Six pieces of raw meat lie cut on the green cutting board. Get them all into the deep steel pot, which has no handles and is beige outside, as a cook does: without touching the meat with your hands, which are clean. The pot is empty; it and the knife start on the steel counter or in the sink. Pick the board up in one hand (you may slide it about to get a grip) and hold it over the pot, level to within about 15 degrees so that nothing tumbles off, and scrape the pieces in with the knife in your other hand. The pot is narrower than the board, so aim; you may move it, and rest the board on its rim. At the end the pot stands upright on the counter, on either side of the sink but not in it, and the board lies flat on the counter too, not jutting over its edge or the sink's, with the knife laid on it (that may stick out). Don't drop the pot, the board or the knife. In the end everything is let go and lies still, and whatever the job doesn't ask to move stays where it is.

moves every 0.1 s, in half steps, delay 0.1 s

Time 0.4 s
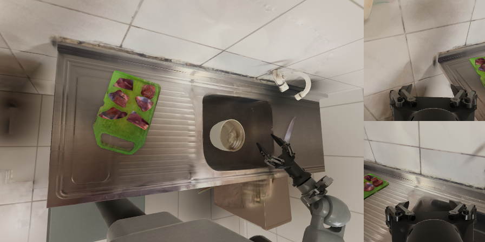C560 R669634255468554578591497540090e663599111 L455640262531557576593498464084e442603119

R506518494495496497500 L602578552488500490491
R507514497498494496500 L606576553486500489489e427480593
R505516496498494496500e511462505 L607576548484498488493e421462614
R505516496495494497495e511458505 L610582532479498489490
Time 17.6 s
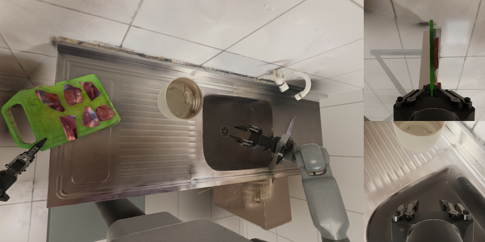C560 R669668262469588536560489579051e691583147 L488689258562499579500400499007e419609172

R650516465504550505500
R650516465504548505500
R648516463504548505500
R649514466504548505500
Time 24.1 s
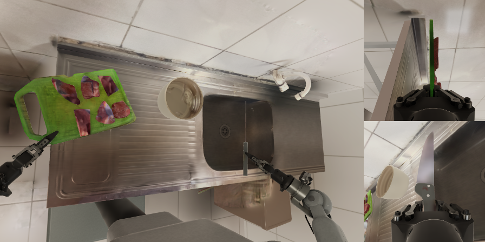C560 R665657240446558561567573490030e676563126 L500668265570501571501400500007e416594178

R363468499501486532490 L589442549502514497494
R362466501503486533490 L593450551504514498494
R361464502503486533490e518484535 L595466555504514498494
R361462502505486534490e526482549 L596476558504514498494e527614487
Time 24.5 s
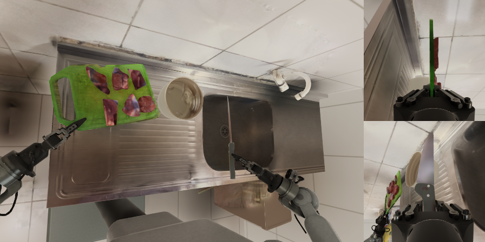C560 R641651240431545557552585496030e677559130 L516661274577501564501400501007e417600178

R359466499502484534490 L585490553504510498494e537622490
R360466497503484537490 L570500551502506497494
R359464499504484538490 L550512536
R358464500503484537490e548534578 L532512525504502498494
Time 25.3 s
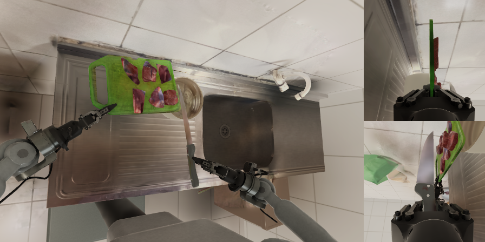C560 R584641238410510543514599505030e691569155 L536664285582499558500400499007e426626178

R379494485500494504490 L502496504
R389498482499494502490 L503496502
R403514486 L503496502
R411526484501494503490 L502496501
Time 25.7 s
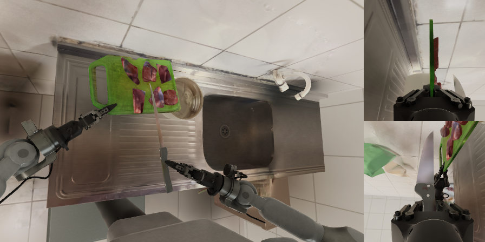C560 R562643236410511542514599505030e695579170 L536664285582499558500400499007e426627178

R431538485500494500490 L502496501
R453540489
R475528494
R488516497
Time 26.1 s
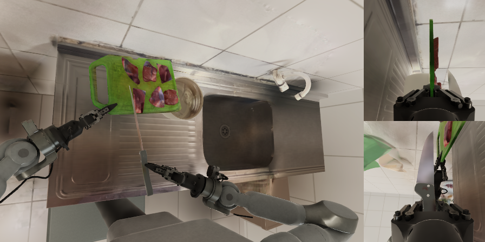C560 R553651234409511539515599506030e696589184 L536664285582499558500400499007e426627179

R498504503
hold
R502498504
R502498504
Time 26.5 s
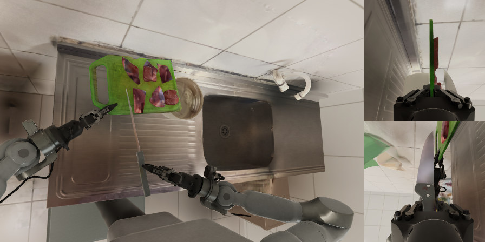C560 R552652234409511539514599506030e696590186 L536663285582499558500400499007e426627179

R501498506
R500498504
R501498503
hold
hold
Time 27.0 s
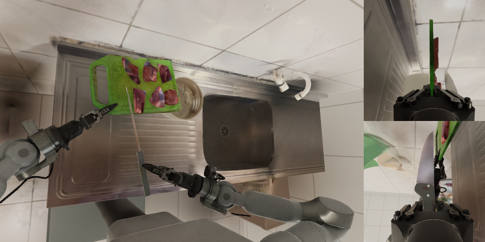C560 R552651234409511540514599506030e696590186 L536663285582499558500400498007e426627179

R499506502502500497490
R499512502503498492490
R498524499502498485490
R497528501505498482490
R502522501503500483490
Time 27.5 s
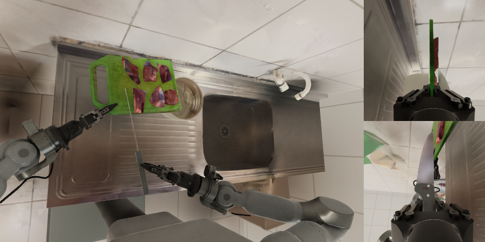C560 R553657234410520539525597507030e696590186 L536663285582499558500400498007e426627179

R504518500504500486490
R524508503503500492490
R542504505
R561504512
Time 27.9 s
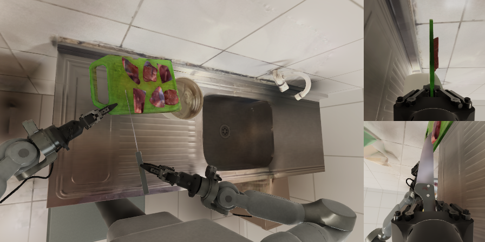C560 R556659234411524539530595509030e696587182 L536663285582499558500400499007e426627179

R569504515502504497490
R574506518502506497490
R573504515
R573504515
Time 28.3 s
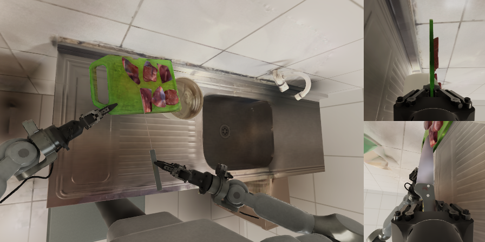C560 R569659235411524540530595508030e696580171 L536663285582499558500400499007e426627179

R575504516502504497490
R575504516502506497490
R574504514
R572504513
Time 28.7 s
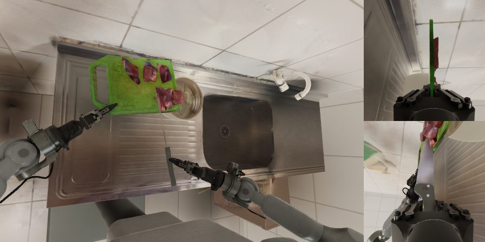C560 R582659237412524541530595508030e694574163 L536663285582499558500400499007e426627179

R574504514
R571504514501504498490
R570504513
R557498507500504500490
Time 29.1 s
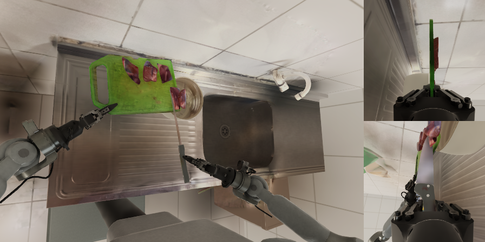C560 R596660239413524542530595508030e693570158 L536663285582499558500400498007e426627179

R546494505499504502490
R511480498498502511490
R485470490497500517490
R440474483497498517490
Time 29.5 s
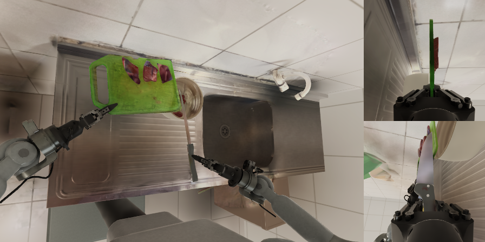C560 R599656239412519544524597507030e693570157 L536663285582499558500400498007e426627179

R406482481497496512490
R380484476497494512490 L500500496
R370484477496494510490 L503500492
R374486479497494508490 L507498474
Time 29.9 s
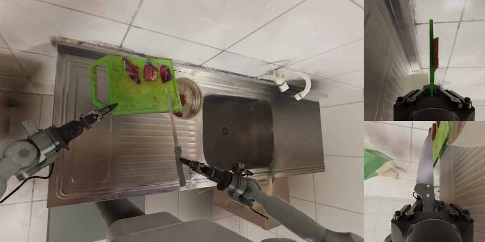C560 R579653237411514542518598506030e695575165 L537663285582498558499400498007e426626178

R382484485497492508490 L511498460499498502494
R409492495496492507490 L518498445
R429490505498494506490 L522500436497498501494
R445494515 L524504432
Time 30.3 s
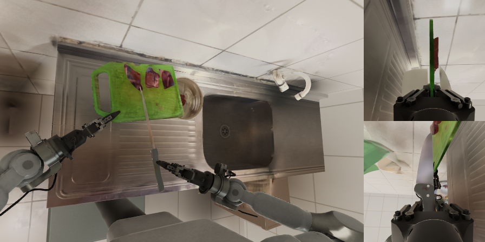C560 R561652237409512540515599505030e696584178 L539662276580499560500400498007e424623175

R450494516502494501490 L525506431498498499494e499490468
R457494516 L521508440e500496469
R465494518 L518508450
R476496511 L509504470500498500494
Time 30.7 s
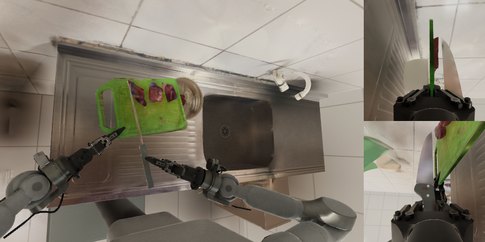C560 R554652240408512538515599505030e696590186 L543663266579499561500400499007e424621170

R487496506 L506506480
R496498502 L503504488
L503504492
L500504496
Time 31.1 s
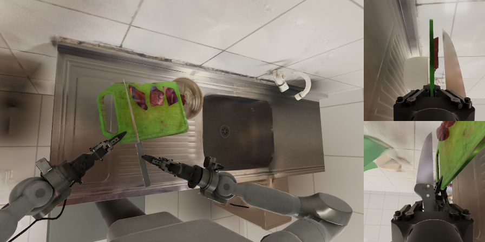C560 R552652240408511538514599505030e696592189 L544663263579499562499400499007e424621169

L500504496
L500504496
L500504496
L500504496
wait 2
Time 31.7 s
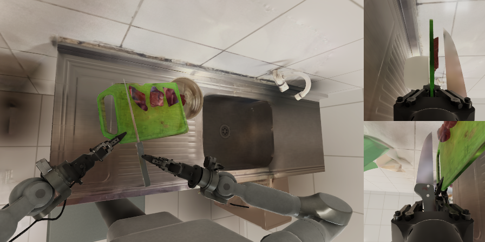C560 R552651241408511538514599506030e696592189 L544663262579499561500400499007e424620169

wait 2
R497506501499500497490
R497512501500500493490
R496520500502502485490
R494526498504502479490
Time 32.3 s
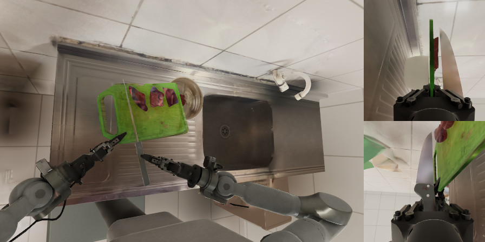C560 R552655241410518539522597506030e696592189 L544663262579499561500400499007e424620169

R498520499503502483490
R504514500502502489490
R527508503502502494490
R545502507
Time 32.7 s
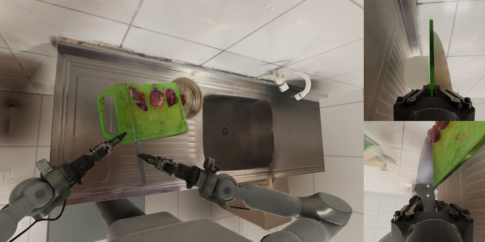C560 R553659241412525540530595507030e696591188 L544663262579499561500400499007e424620169

R562504513501506498490
R570504516501508498490
R571504514499506497490
R572504517501506498490
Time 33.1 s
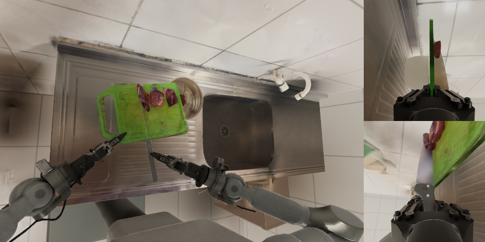C560 R565659242413525542530595506030e696584177 L544663262579499561500400499007e424620169

R574502518501506498490
R573504515499506497490
R574502518501508498490
R573502515501506498490
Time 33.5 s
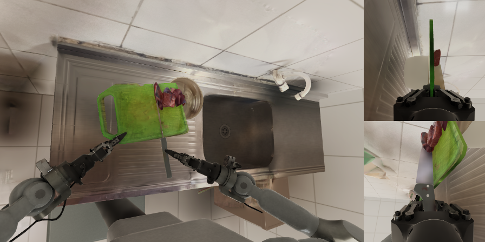C560 R579659245414525545530595505030e696578167 L544663262579499561500400499007e424620169

R571504514501506498490
R572502517501506498490
R570504513
R567502514501506498490
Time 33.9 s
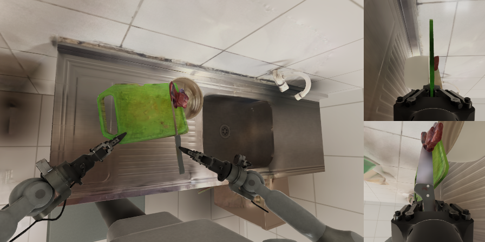C560 R590659247415525546531595505030e694574161 L544663262579499561500400499007e424620169

R550492510502506494490
R533480507500504488490
R518460505503502481490
R510446504505500477490
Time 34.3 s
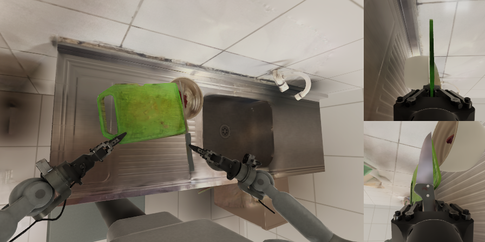C560 R599657249419533548539592504030e691570153 L544663262579499561500400499007e424620169

R505450503506500483490
R505466503505502489490
R502484501
R500492500
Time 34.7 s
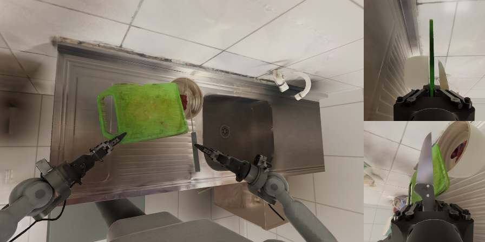C560 R600650249422539550547588506030e688566144 L544663262579499561500400499007e423620169

hold
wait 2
L483498497
L465494495
L433496486
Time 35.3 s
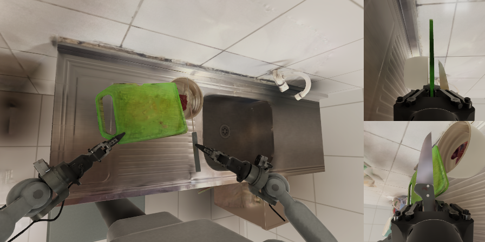C560 R600650249422539550548588506030e687566144 L540662262579499562500400498007e421615170

L407498479
R497500501 L390512476498498503494
R496502502501498498490e504492512 L387520473
R489508507504494493490e508496521 L386536471
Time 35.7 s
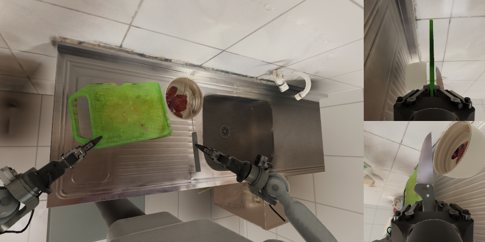C560 R600649250422539550548588507030e688566145 L519662258578498562499400498007e417599174

R480514506505492489490 L388546472
R469516509506488483490 L394566473496498502494
R461516513510486480490 L399576476
R459514517512486481490 L418590479
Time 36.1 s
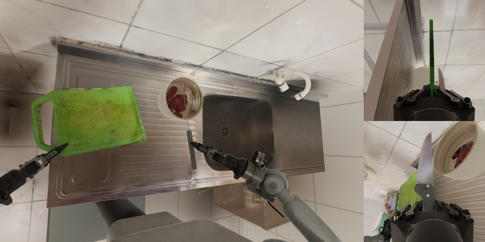C560 R596653251424545547556582513030e690568149 L501670253578498562499400498007e416594175

R457516516512486481490 L436596486499496502494e522588438
R456514517512484481490 L459578493e525582442
R456512517512484481490 L471560501
R457514516512484481490 L486532503
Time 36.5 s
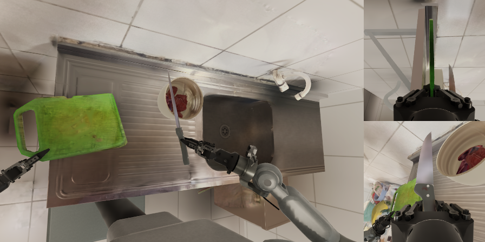C560 R589658255427554543567570526030e694574160 L490688250578499563499400499007e420608166

R455514514510484480490 L493514503
R455514514510484480490 L498504499500500500520
R454512516512484481490 L499502497500500500520
R454514516512484481490 L490504489496500502516
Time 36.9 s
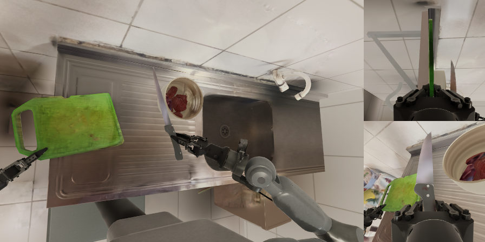C560 R582662258432562540574556537030e696582172 L489689251577498564499400498022e420611165

R453512515511484483490 L481506481495500504500
R453512515511484483490 L463506465494500506500
R454514516512484481490 L448508455492498509500
R454514516512484481490 L439512454490498512500
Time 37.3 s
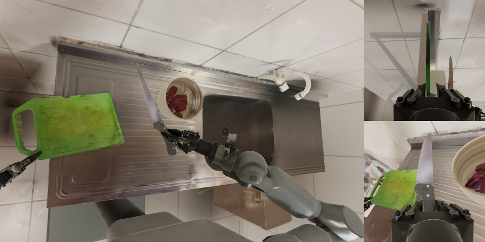C560 R575666262438568538577542548030e696590187 L482688246576502564503400501026e419605167

R454514516512484481490 L438510459489500510500e488452511
R455514519512484481490 L434510482488498511500e493460512
R455514519512484481490 L429508505490496512500
R455514519512486481490 L440506535490498512500
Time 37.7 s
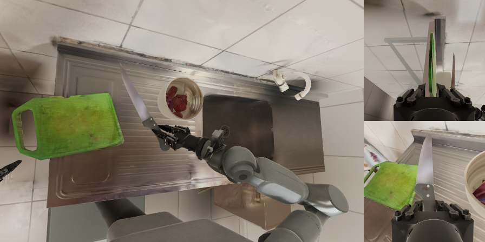C560 R568669265445574538576527559030e691597204 L469688243575512565510401507026e416596170

R454516516510486480490 L453508553488498511500
R453516515510484480490e453506598 L473502568491498511474
R453516515512484481490e448492597 L490502572494498510474
R462512516511486483490 L501498555496500507485
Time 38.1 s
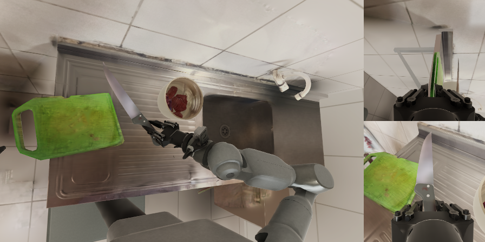C560 R561673269453579539573511567030e683601221 L463689256573522565517402514000e416592174

R465512514507488485490 L501498536
R477508509505492492490 L500504514
R487504506502496497490e481466533 L498506503
R498504503e492464521 L496508495
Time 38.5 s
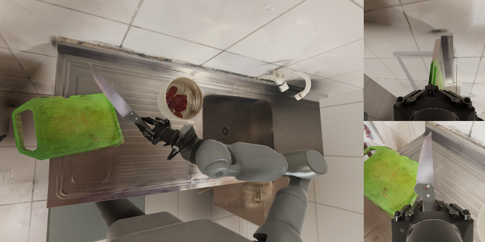C560 R556675270455581538570505572030e677600231 L464688261573522565517402514000e416593174

R502498508 L495508497
R501500506 L496508495
L498506496
L499506497
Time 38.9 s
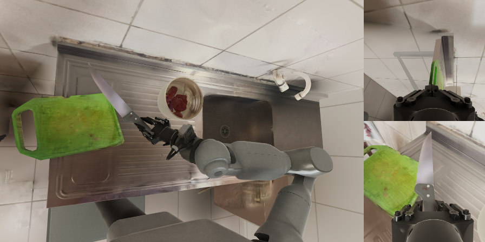C560 R556675270456581538569504572030e676596233 L464689261573523565518403514000e416593174

L499504497
hold
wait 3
R500502500 L506500502
R500504500 L512500503
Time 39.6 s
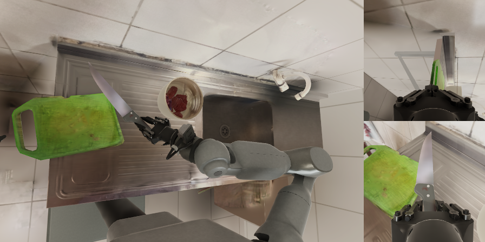C560 R556675271456581539570503572030e676596233 L464689260572523565518403515000e416593174

R500510500 L527500505
R500516500e493474512 L539498510
R499520497e492470516 L554494515
R503516502 L563494516
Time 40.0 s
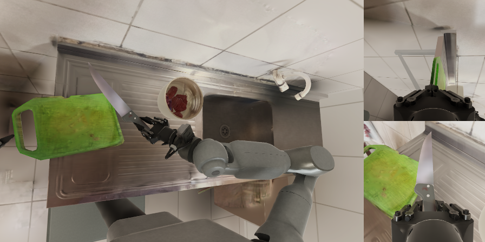C560 R556677271456581539570504572030e676595234 L471690262572525565519403516000e416594173

R501516503 L572492517
R499518502 L575492519
R499520497e491486511 L577490520
R499520497e490480512 L576490517
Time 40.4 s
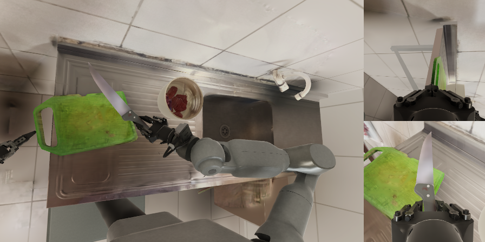C560 R556681271456581539570504571030e675593236 L485691265572525565519403516000e417598171

R502518501 L575490516
R501516503 L575490516
R500520500 L558490513e513540472
R499522497 L544490509e512532477
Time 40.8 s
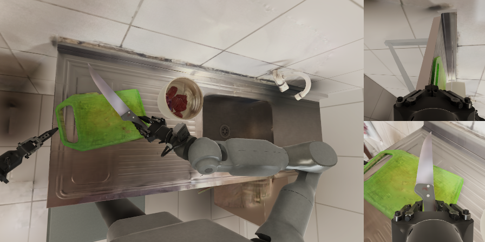C560 R556683272456581540570503572030e673591237 L497690267572524565519403515000e418604168

R500524496e491494511 L506488494
R499524494e490492512 L478482479
R501516498 L451478462
R500510500 L438472449
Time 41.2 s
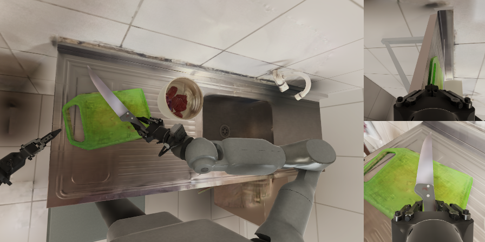C560 R556688272456581539570503572030e672591238 L495686264572522566517403514000e417597172

R498504499500500500524 L444478450
R499502497500500500524 L454486452
R500488496500500500521 L472496466497500501540e507454571
R502476494499500502506 L486502481496500502540e505480534
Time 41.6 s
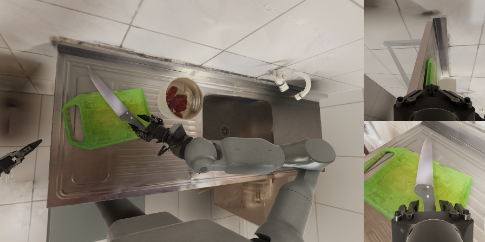C560 R556688272456581540570503572050e673591238 L485682256572522566517403514004e416581187

R514448500499500509500 L497500493499500502536
R529430502499500513500e559456433 L502496501501500498516
R551424509499502521500e580458392 L502496501501500498505
R564426507500502526500 L500498504e501500506
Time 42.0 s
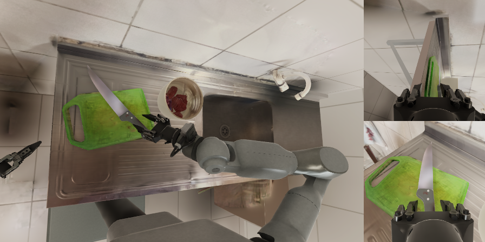C560 R559675271447576537567511573052e681586227 L485682254572524565518403516044e416579190

R564446512500506519500
R549466509500506512500
R522484502500502507500
R510498499
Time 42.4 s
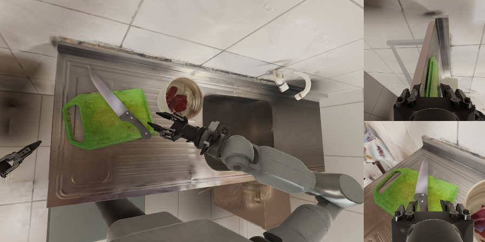C560 R568667273440570539567518572052e691584210 L484682255572523565518403515044e416579190

R502502497
R502502497
R502502497
R502502497
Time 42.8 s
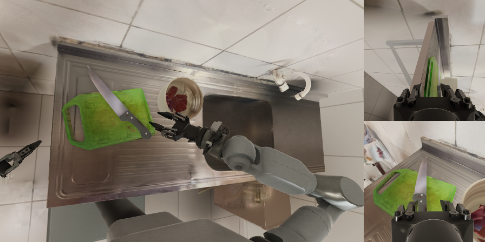C560 R568667273440570539567518572052e691584208 L484682255572523565518403515044e416579190

hold
hold
hold
hold
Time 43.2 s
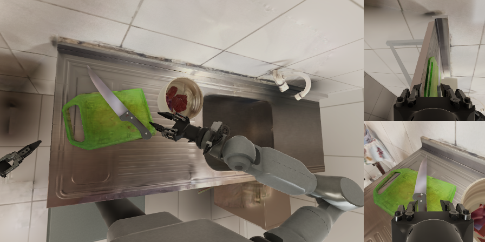C560 R568667273440570539567518572052e691584208 L484682255572523565518403515044e416579191

hold
hold
hold
hold
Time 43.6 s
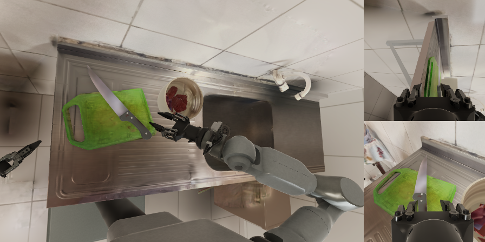C560 R568667273440570538567518572052e691584208 L484682255572523565518403515044e416579191

hold
hold
hold
hold
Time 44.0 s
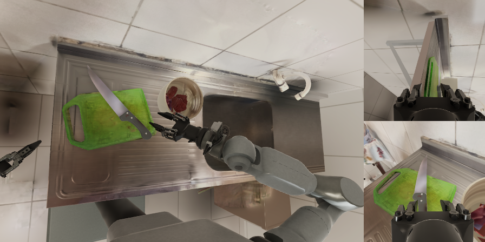C560 R568667273440570538567518572052e691584208 L484682255572523565518403515044e416579191

done
